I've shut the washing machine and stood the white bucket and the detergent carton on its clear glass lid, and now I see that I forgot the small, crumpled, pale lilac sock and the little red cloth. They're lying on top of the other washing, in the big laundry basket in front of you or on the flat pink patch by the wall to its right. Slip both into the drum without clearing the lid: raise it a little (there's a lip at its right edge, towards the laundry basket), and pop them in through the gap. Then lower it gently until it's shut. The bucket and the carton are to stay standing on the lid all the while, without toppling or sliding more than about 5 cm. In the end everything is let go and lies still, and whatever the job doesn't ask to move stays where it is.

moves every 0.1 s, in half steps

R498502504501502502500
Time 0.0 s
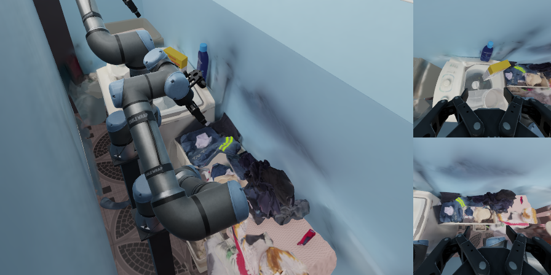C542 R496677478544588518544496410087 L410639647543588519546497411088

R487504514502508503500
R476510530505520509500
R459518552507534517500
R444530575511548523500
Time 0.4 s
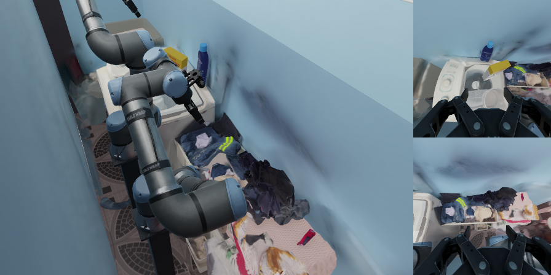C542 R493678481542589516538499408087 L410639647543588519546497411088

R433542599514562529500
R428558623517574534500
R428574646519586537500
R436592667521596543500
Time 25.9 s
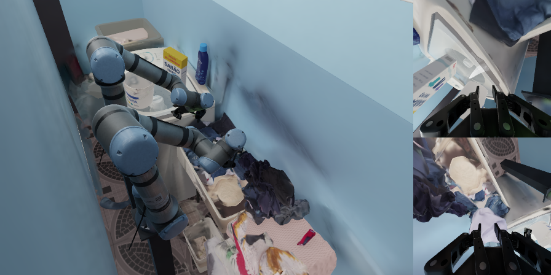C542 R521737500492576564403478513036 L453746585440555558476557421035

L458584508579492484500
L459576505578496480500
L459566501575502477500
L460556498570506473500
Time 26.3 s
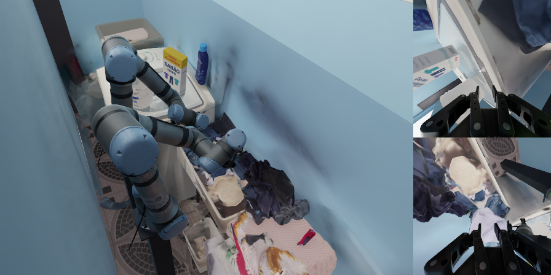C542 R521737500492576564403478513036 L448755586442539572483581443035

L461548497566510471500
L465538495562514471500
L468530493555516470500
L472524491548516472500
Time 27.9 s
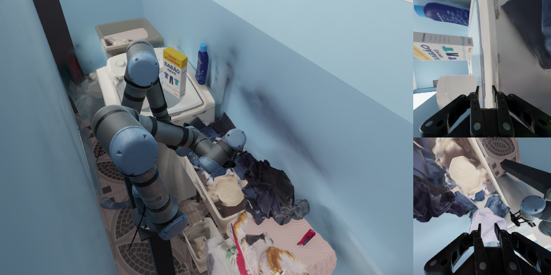C542 R521737500492576564403478513036 L440762584459514590502599486035

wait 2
L501498502
L500496504
L500494504
L499494505
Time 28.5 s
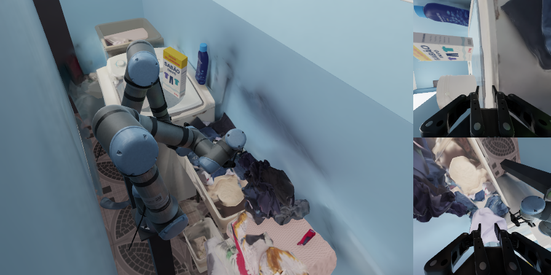C542 R521737500492576564403478513036 L440762585459514590501599486035

L498492504
L498492504
L498492504
L496492505
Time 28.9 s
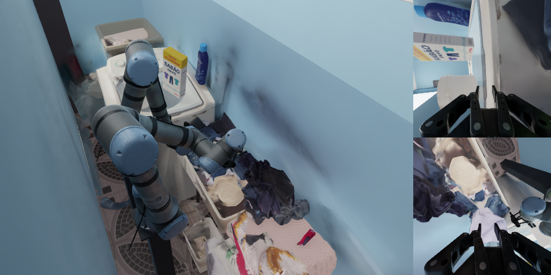C542 R521737500492576564403478513036 L440761585459514590501599486035

L496492505
L496492505
L496492505
L496494505
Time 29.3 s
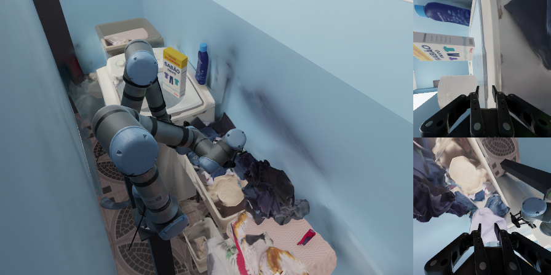C542 R521737500492576564403478513036 L440760586459514590501599486035

L496496505
L496496505
L496498505
L494498506
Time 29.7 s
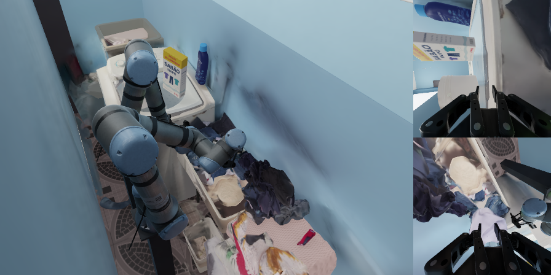C542 R521737500492576564403478513036 L440760586459514590502599486035

L494500506
L494500506
L496500505
L496500505
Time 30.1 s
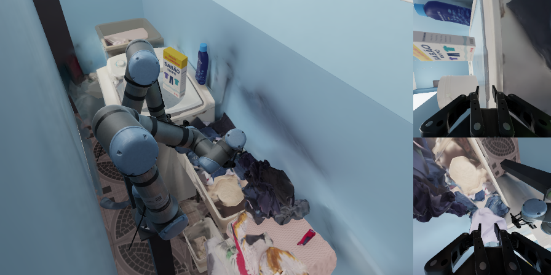C542 R521737500492576564403478513036 L439760587459514590502599486035

L496500505
L496500505
L496500505
L495500503
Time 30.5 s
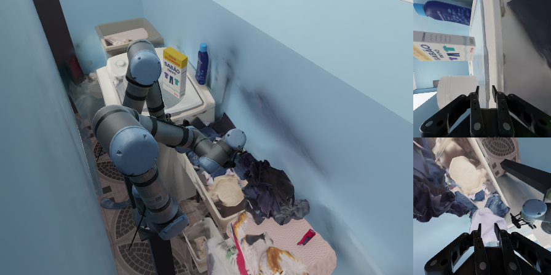C542 R521737500492576564403478513036 L439760587459514590502599486035

L495500503
L495500503
L495500503
L498500504
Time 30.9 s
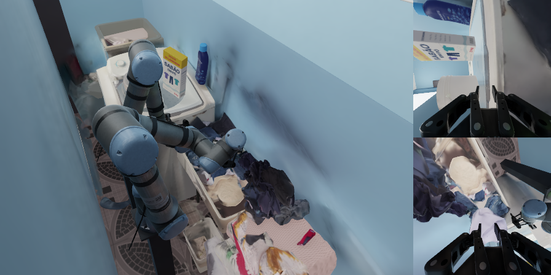C542 R521737500492576564403478513036 L439760588459514590502599486035

L498500504
L498500504
L498500504
L498502504
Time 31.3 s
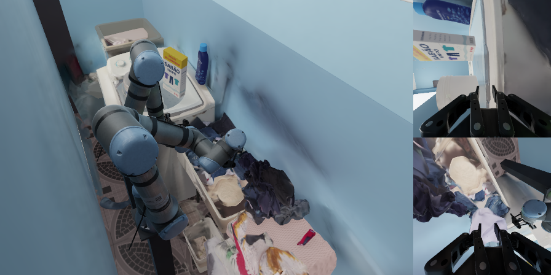C542 R521737500492576564403478513036 L438760588459514590502599486035

L498502504
hold
L500500500
hold
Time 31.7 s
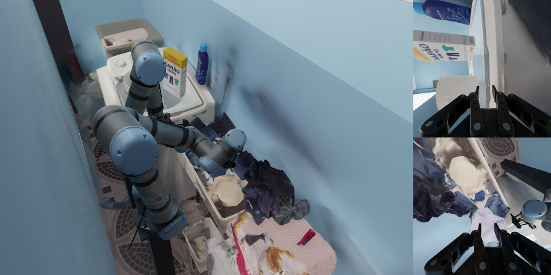C542 R521737500492576564403478513036 L438760589459514590502599486035

L501500497
L502500496
L501498495
L504498495
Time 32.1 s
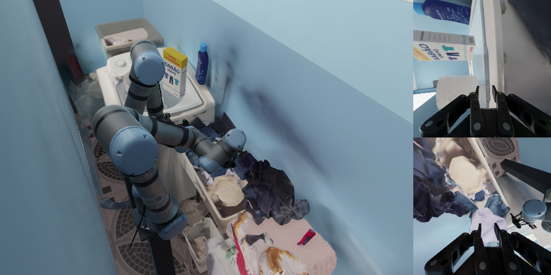C542 R521737500492576564403478513035 L438760588459513590501599486036

L504498495
L505498497
L503498498
hold
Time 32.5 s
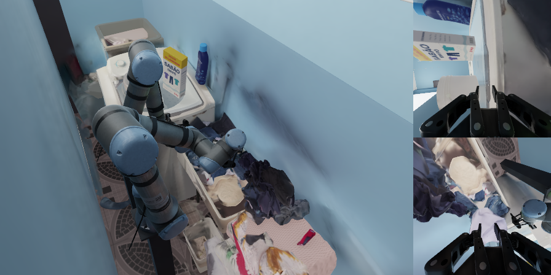C542 R521737500492576564403478513035 L439760588459513590501599486036

L502492499
L502486499
L500480500
L501476502
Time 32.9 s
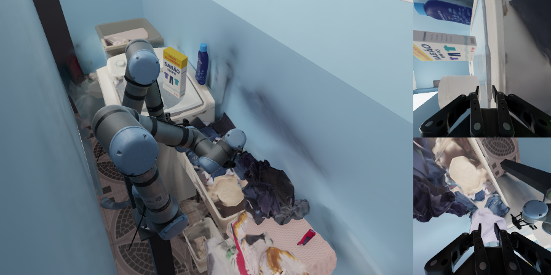C542 R521737500492576564403478513035 L439758588459514590502599486036

L501480502500492500500
L499482503498482501500
L499486505499472503500
L499488505498464504500
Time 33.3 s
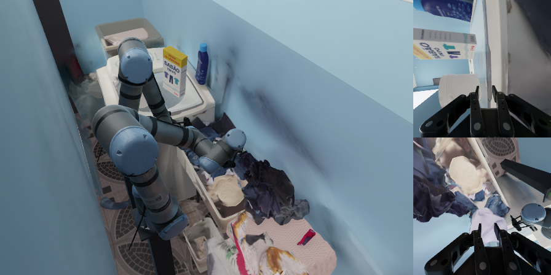C542 R521737500492576564403478513035 L439757588454514587502599485036

L499488505499460505500
L499488505499456505500
L499488505499456505500
L497490506499456505500
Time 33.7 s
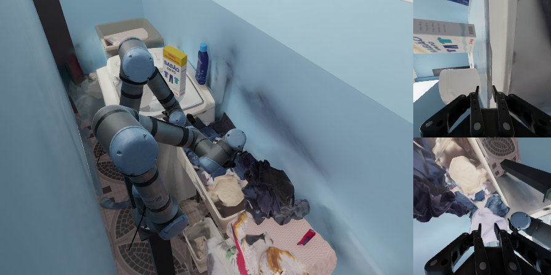C542 R521737500492576564403478513035 L438756588439514578503599484036

L496490505501458502500
L496488505506460499500
L497492502505470497500
L498494501503480498500
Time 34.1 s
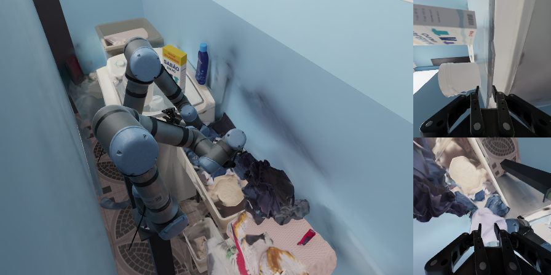C542 R521737500492576564403478513035 L438754589427513567505599486036

L499498503502490499500
hold
hold
hold
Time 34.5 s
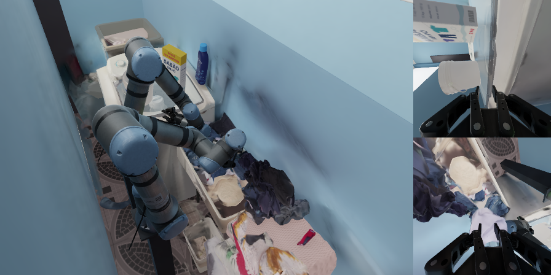C542 R521737500492576564403478513035 L438754588425513565506599487036

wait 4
L499498503497500499500
L499494503
L500482504488500495500
L500472504484500493500
L499460505475500489500
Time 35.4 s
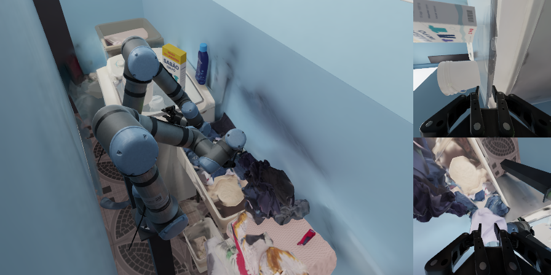C542 R521737500492576564403478513035 L438752589425517564508598483036

L497450506471500487500
L498444508466500485500
L496440509465500483500
L496438509462500483500
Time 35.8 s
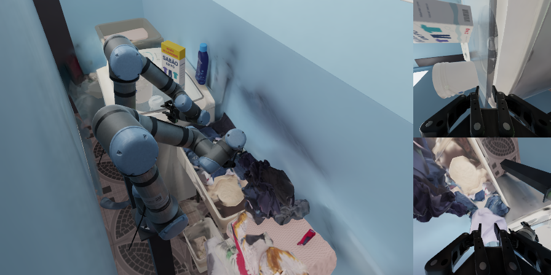C542 R521737500492576564403478513035 L438745589426530560514595470036

L496436509462500483500
L495436512462502483500
L495436512462502483500
L495436515461502481500
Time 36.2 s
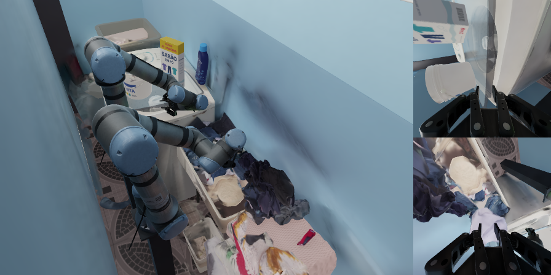C542 R521737500492576564403478513035 L437738590429544554520587456036

L495436515461502481500
L496436516461500481500
L494436517461500481500
L494440517465500483500
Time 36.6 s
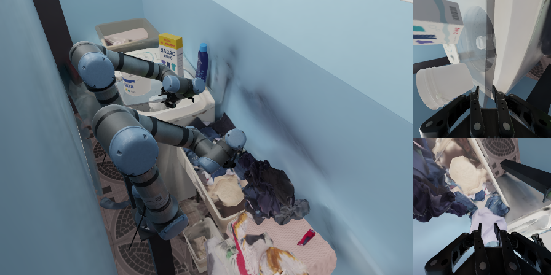C542 R521737500492576564403478513035 L436730591433558546527577442036

L494444517468502484500
L496454516474502487500
L496462514481502491500
L499474510487500494500
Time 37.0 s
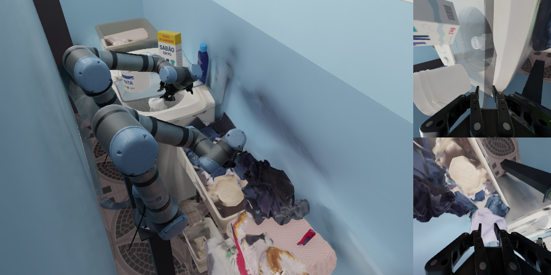C542 R521737500492576564403478513035 L436725593436567539531568433036

L500484507493500495500
L501492506
L501496506
L501498506
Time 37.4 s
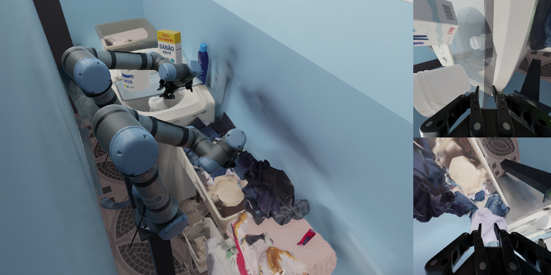C542 R521737500492576564403478513035 L436723593437569537532566431036

L501498506
L501498506
L501498506
L501498506
R501500506 L501498506
R502498524503496498490 L500498504
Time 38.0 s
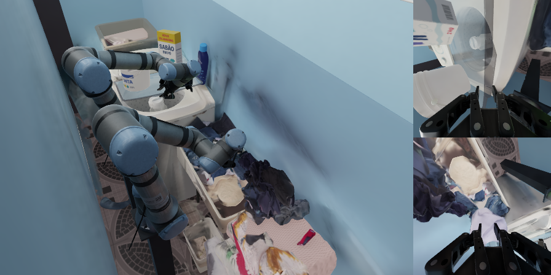C542 R521737500492576564403478513035 L436724593437569536532565431036

R505494553507492496490 L500498504
R507490587512488493490 L501498506
R504488623518484492490 L500498504
R496486655523480489490 L500498504
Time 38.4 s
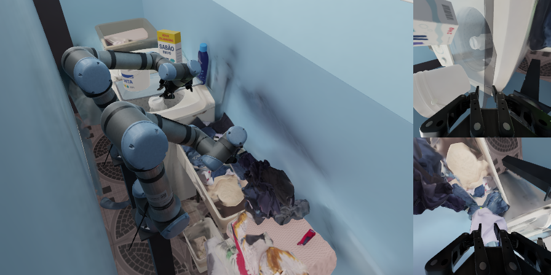C542 R522736509491574567402480508035 L436723593437569536532565431036

R484486686530474487490 L500498504
R466486708534470487490 L500498504
R444490725537466488490 L500498504
R417496734541464490490 L500498504
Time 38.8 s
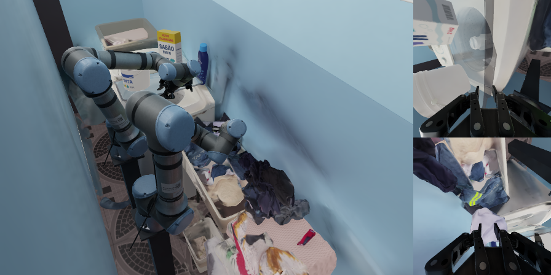C542 R519734533486565575401486495035 L436723593437569536532565431036

R390502736542462492490 L500498504
R405504678532470495490 L500498504
R387510671533468497490 L500498504
R367514661534466499490 L500498504
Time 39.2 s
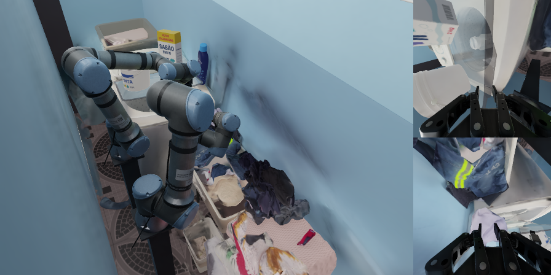C542 R507735557477553581403490479034 L436723593437569536532565431036

R343522659537462499490 L500498504
R320528652539460500490 L500498504
R309532633539460503490 L500498504
R309536609537462504490 L500500504
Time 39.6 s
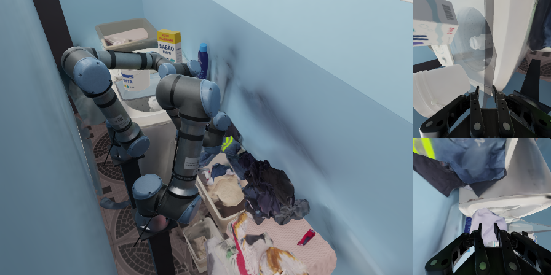C542 R488737576464540584407495463034 L436723593437569536532565431036

R320536584533464504490 L500500504
R339534562528470504490 L500500504
R365530542524474505490 L500500504
R400524526516482504490 L500498504
